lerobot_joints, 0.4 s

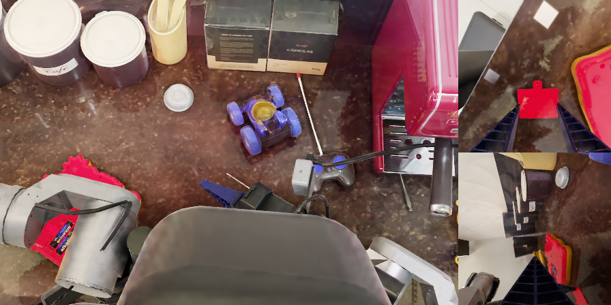R joints -9 -50 45 -134 -20 16 12, 299 38 132, 56 80 -23, -13 -19 -97, 0. L joints -60 60 -75 -144 64 90 -135, 160 166 13, -9 11 -99, 81 59 0, 55. Camera 61 -13 931, 34 2 -94, 7 -100 0
{"right_j1.pos": -9.3, "right_j2.pos": -50.0, "right_j3.pos": 45.2, "right_j4.pos": -134.2, "right_j5.pos": -20.1, "right_j6.pos": 15.9, "right_j7.pos": 12.1, "right_grip.pos": 0, "left_j1.pos": -60.0, "left_j2.pos": 60.2, "left_j3.pos": -75.3, "left_j4.pos": -143.9, "left_j5.pos": 64.1, "left_j6.pos": 89.7, "left_j7.pos": -135.3, "left_grip.pos": 54}

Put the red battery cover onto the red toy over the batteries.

{"right_j1.pos": -9.3, "right_j2.pos": -50.0, "right_j3.pos": 45.2, "right_j4.pos": -134.2, "right_j5.pos": -20.1, "right_j6.pos": 15.9, "right_j7.pos": 12.1, "right_grip.pos": 0, "left_j1.pos": -66.4, "left_j2.pos": 64.7, "left_j3.pos": -68.0, "left_j4.pos": -144.9, "left_j5.pos": 79.9, "left_j6.pos": 92.2, "left_j7.pos": -129.5, "left_grip.pos": 47}
